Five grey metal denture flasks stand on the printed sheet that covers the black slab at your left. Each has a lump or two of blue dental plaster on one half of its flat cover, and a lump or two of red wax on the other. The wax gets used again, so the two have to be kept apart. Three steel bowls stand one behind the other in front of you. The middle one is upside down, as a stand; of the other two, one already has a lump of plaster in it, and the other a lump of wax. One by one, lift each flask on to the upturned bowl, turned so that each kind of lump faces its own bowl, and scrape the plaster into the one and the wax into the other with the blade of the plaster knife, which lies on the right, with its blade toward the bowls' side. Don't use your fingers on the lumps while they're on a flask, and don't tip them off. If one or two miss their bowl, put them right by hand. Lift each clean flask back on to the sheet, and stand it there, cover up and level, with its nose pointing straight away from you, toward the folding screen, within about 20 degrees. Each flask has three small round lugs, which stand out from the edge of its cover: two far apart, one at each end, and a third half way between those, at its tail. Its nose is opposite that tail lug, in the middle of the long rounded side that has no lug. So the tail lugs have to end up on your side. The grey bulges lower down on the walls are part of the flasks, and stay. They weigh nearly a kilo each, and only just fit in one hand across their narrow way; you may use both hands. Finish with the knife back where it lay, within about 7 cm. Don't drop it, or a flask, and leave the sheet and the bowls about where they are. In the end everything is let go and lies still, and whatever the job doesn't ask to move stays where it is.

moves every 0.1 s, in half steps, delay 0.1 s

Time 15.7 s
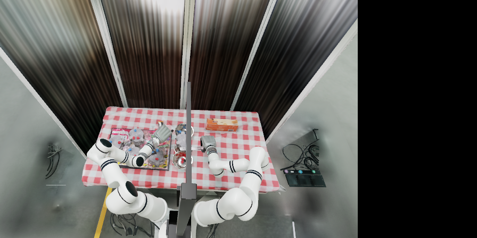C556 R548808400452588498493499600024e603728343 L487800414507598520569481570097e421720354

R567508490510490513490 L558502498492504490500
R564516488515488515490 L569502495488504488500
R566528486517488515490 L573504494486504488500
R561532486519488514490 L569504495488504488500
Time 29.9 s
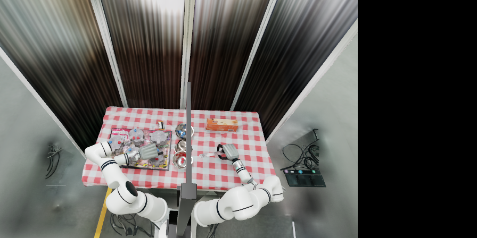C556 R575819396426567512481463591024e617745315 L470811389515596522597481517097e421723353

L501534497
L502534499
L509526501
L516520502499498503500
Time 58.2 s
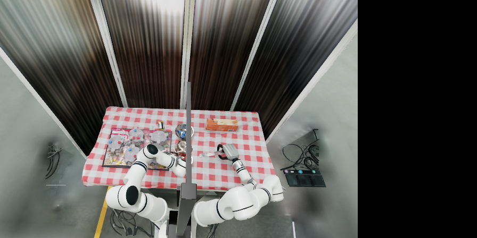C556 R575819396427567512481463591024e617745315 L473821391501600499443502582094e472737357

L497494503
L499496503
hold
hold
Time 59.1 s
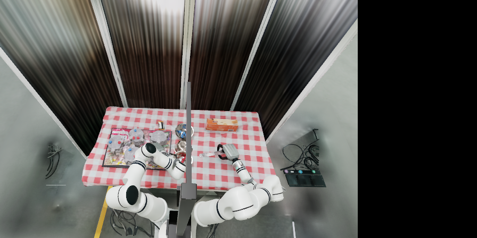C556 R575819396427567512481463591024e617745315 L473819391500600500455500589094e469735358

L498502501500534500490
L498502501500534500490
L497502499499536498490
L497502499497536499490
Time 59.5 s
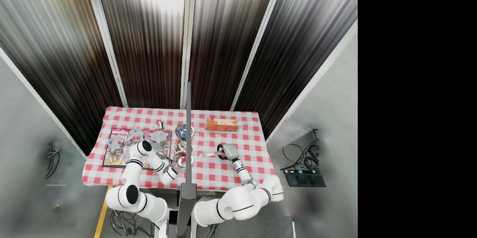C556 R575820396427567512481463591024e617745315 L472819391500600501479500598094e463733360

L497504499498536501490
L500502500500536500490
L499502498498536501490
L497502499498534501490
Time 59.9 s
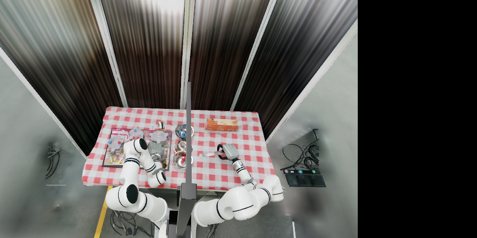C556 R575820396427567512481463591024e617745315 L472819392500600500505500600094e458729362

L497504499498534501490
L497504499498536501490
L497504497498536501490
L495504498500534500490
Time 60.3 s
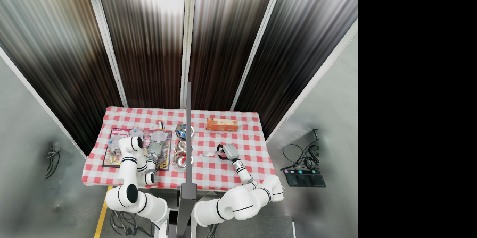C556 R575820396427567512481463591024e617745315 L473819392500600500531500595094e454725363

L497510499500532500490
L497516499499530503490
L496516500499516503490
L496516500
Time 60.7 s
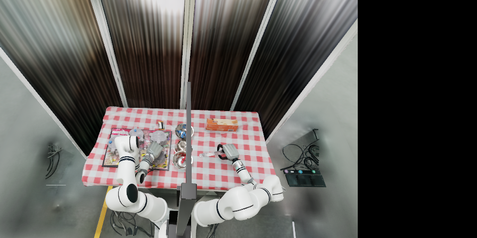C556 R575820396427567512481463591024e617745315 L473821392500600500550500586094e451724363

L499510498
L500506496
L499504498499500498514
L499502498499500498514
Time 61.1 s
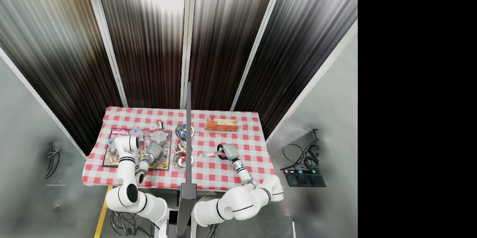C556 R575820396427567512481463591024e617745315 L472822392500600500551500586094e450724363

L499502498498500501509
L498504496
L498506494
L498504496
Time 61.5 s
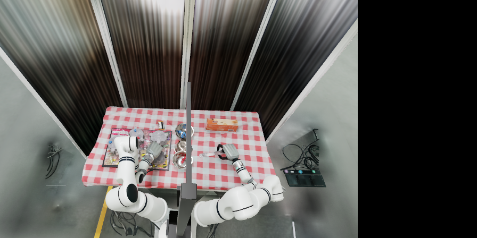C556 R575820396427567512481463591024e617745315 L472822393500600500551499586097e450724363

L498504496
L498504496
hold
hold
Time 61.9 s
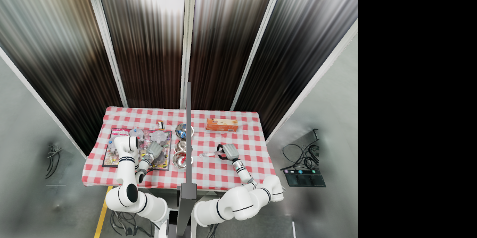C556 R575820396427567512481463591024e617745315 L472822392500600500551500586097e450724363

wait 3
L500486500
L502470499
L502448504
L502436506
L489436520506500500500
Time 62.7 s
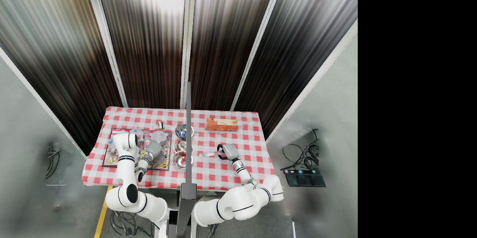C556 R575820396427567512481463591024e617745315 L472816392500600499552501586097e450718363

L475444530509502501500
L459468543510506502500
L453488550512508504500
L445498551512506504500
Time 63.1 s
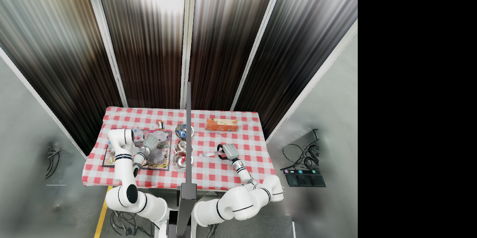C556 R575820396427567512481463591024e617745315 L467807398500600505554496584097e446710363

L447500550512506502500
L447500550512506504500
L447500550510506504500
L447500550510506502500
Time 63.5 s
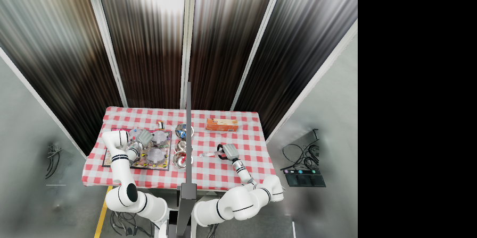C556 R575820396427567512481463591024e617745315 L456807409498599513558490581097e440712362

L447500550512506504500
L468500528508504503500
L476506521505504502500
L474508526506504500500
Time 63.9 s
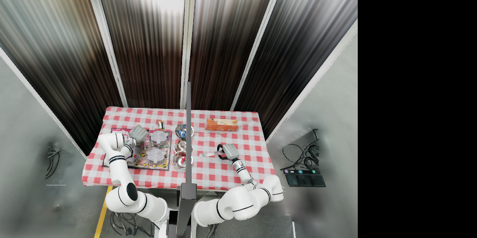C556 R575820396427567512481463591024e617745315 L448807417497598520561486578097e435715361

L468508526507502501500
L481506517
L488508514503502501500
L488508514
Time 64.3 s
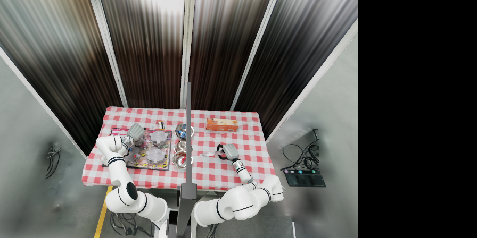C556 R575820396427567512481463591024e617745315 L443808422497597524562483577097e433719359

L489510509502502499500
L490508508e485514491
L490508508503502501500
L491504510
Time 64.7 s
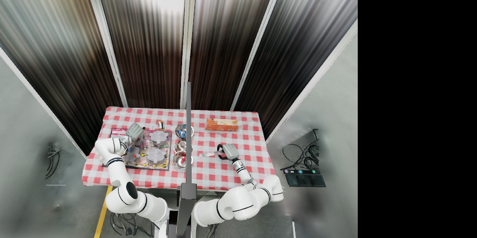C556 R575820396427567512481463591024e617745315 L440810424497597525563482575097e431722358

L493506509
L496506506
L499502503
L500500500
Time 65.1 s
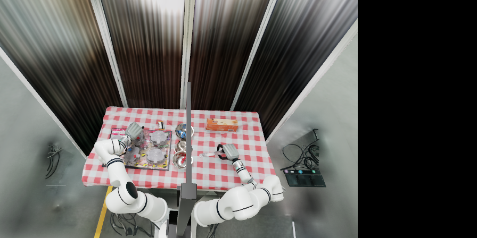C556 R575820396427567512481463591024e617745315 L439811426497597526563482575097e430724357

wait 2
L500512500
L500524500
L501536497
L502536499
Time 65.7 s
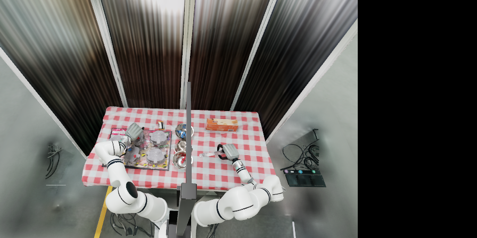C556 R575820396427567512481463591024e617745315 L439814426497597526564482575097e430726357

L507528506
L512518512
L512514512492500508500
L508516508483500516500
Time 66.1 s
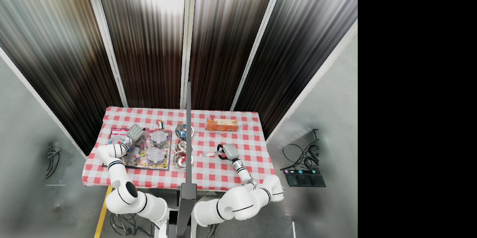C556 R575820396427567512481463591024e617745315 L440819427496597524564484575097e431731356

L502512506481500517500
L496512500483500516500
L497508497490500508500
hold
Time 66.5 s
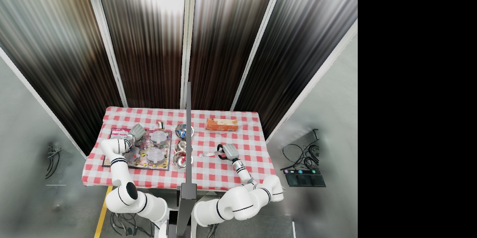C556 R575820396427567512481463591024e617745315 L440822427486598513565499576097e436725359

L501498502500500500466
L501498502500500500466
L500500500500500500481
L500500500500500500481
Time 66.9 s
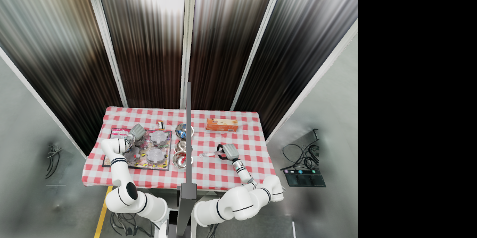C556 R575820396427567512481463591024e617745315 L440822427486598512565500576091e436725360

L500500500500500500481
L500496500
L500492500
L501476502
L502460504
L502464510
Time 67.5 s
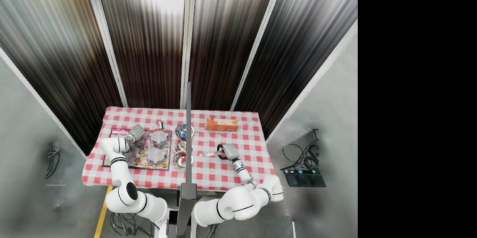C556 R575820396427567512481463591024e617745315 L440822425485598509564503577091e436723360

L505474517506502500490
L505484513506502500490
L505486511
L505486511
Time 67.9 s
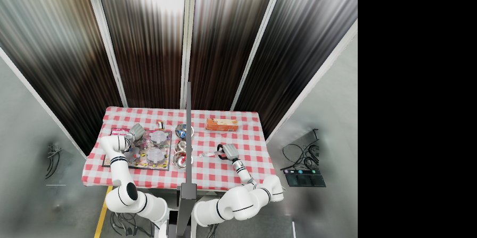C556 R575820396427567512481463591024e617745315 L440819425484598509564503576091e437720361

L504486514506500498490
L502488510
L501492508
L502496504
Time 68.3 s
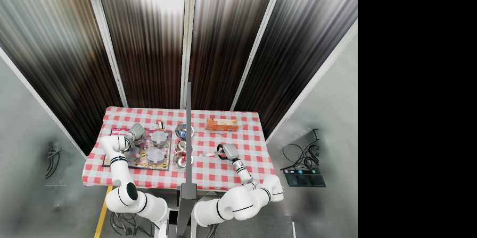C556 R575820396427567512481463591024e617745315 L440818426485598511565501576091e437720361

hold
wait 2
L500484500
L500468500
L505444502
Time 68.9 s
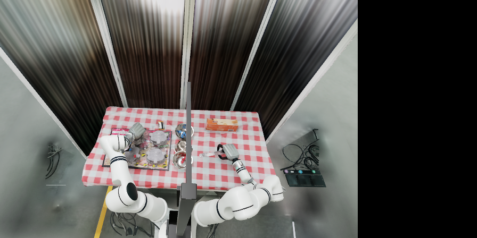C556 R575820396427567512481463591024e617745315 L440816426485598511564501577091e437717361

L509432501
L528438499
L543450495
L562474487
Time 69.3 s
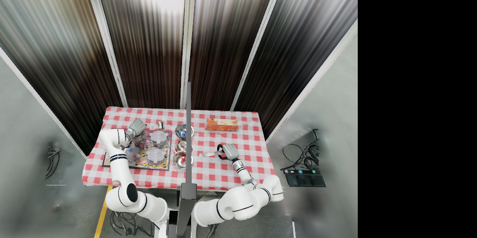C556 R575820396427567512481463591024e617745315 L444804426485598512564501576091e440706362

L568488487
L572498485499502498490
L574502486
L574502485
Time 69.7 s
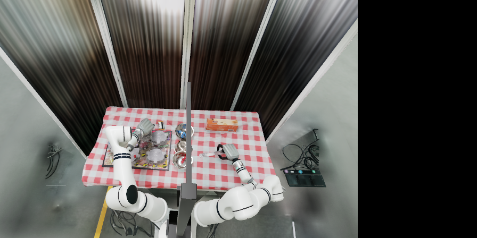C556 R575820396427567512481463591024e617745315 L457802424485598512565500576091e447701363

L574502485
L574502485499502498490
L574502485e535496501
L574502485500504500490
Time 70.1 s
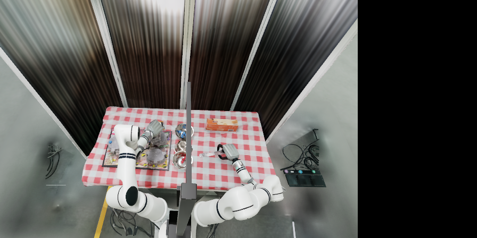C556 R575820396427567512481463591024e617745315 L471802422485598513565500576091e456701363

L573502483
L574504480
L575504482
L575506482
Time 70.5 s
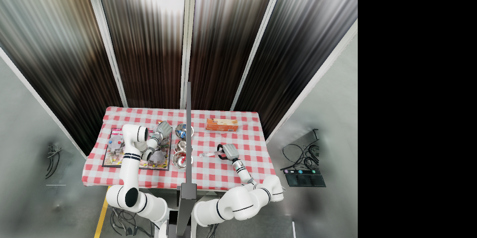C556 R575820396427567512481463591024e617745315 L486801419485598513566499575091e465701362

L573504483497504499490
L573504483
L572502485
L574502485
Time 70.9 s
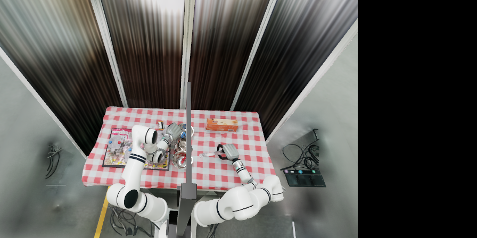C556 R575820396427567512481463591024e617745315 L500801417486598513566500575091e474701360

L574502485
L574508485498504501490
L571516484
L550538486
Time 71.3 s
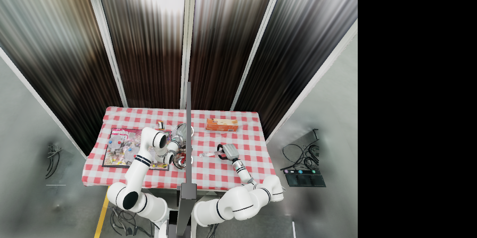C556 R575820396427567512481463591024e617745315 L515802414486598513567500574091e484702357

L533556491
L510552494
L502540495
L499524498
